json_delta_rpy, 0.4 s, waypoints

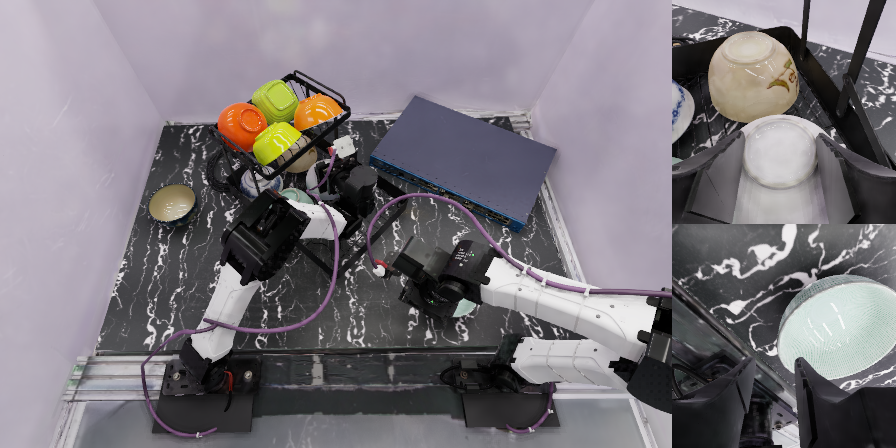R 120 -170 94, 19 5 -98, 85 -51 14, 30. L 495 65 104, 89 46 -5, 46 -89 0, 53. Camera -126 25 850, 51 2 -86, 0 -100 -2

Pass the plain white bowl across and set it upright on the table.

{"right": {"position": {"x": 18.0, "y": 33.3, "z": 40.7}, "rotation": {"roll": 20.1, "pitch": -4.0, "yaw": 3.8}}, "left": {"position": {"x": -50.6, "y": -14.7, "z": 53.3}, "rotation": {"roll": -18.8, "pitch": -7.2, "yaw": -3.6}, "grip": 0.43}}
